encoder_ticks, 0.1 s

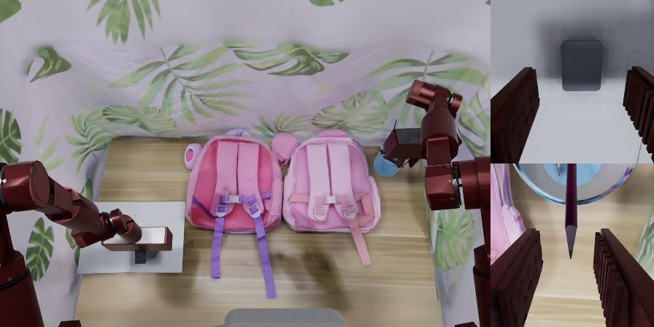R joints 40 102 65 75 -148 -57 154, 528 -395 159, -1 0 -100, 3 -100 0, 26. L joints 134 -85 -84 -123 -16 -7 23, 309 327 54, 1 0 -100, -1 100 0, 44. Camera 55 45 1228, 40 1 -92, 0 -100 -1
2500,3209,2792,2906,369,1394,3800,26,3578,1077,1096,651,1871,1972,2305,44

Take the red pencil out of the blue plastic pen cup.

2483,3209,2793,2903,372,1409,3798,23,3578,1077,1096,651,1871,1972,2305,44
